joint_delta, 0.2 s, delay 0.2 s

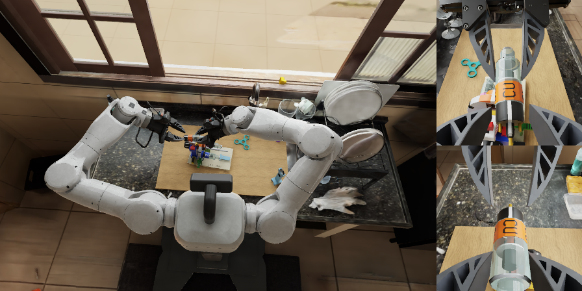R joints 42 -62 -49 -108 102 2 31, 366 86 244, -2 80 -60, 100 1 -2, 29. L joints -35 -16 33 -104 -64 14 -69, 365 153 265, -1 -79 -61, -100 1 0, 43. Camera -178 -25 1209, 47 2 -88, 6 -100 1

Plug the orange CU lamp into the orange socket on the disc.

R514534482484490494507471 L493507499509505503485501
